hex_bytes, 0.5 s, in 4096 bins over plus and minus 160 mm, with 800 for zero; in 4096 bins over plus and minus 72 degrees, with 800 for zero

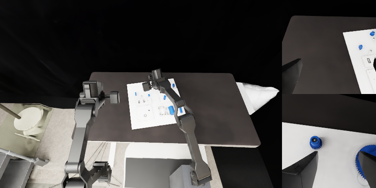R 65 880 706, -21 72 66, 95 0 30, 49. L -215 646 455, 2 62 78, 100 -1 -1, 86. Camera 945, -2 82 57, 100 3 0

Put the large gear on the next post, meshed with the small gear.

75FA638757BF80183B6FA80080080080080080000D
